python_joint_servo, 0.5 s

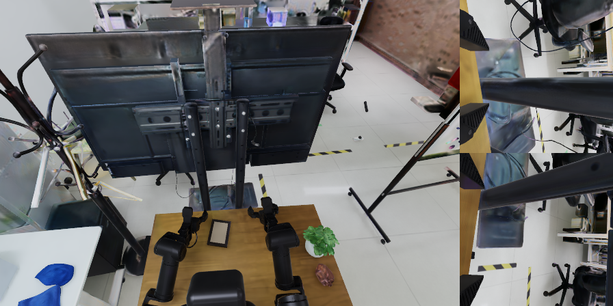R joints -15 -10 -3 -125 -10 79 5, 587 -245 140, 81 10 -58, 13 -99 1, 108. L joints -15 7 -11 -116 18 67 13, 595 114 98, 82 -13 -56, -16 -99 0, 73. Camera -70 -36 1243, 70 -4 -71, -6 -100 0
right.servo_j([-0.257, -0.173, -0.048, -2.187, -0.183, 1.379, 0.081])
right.gripper.move(0.108)
left.servo_j([-0.259, 0.127, -0.195, -2.030, 0.322, 1.166, 0.233])
left.gripper.move(0.073)

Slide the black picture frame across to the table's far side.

left.servo_j([-0.502, 0.011, -0.281, -1.780, 0.631, 1.346, 0.594])
left.gripper.move(0.072)
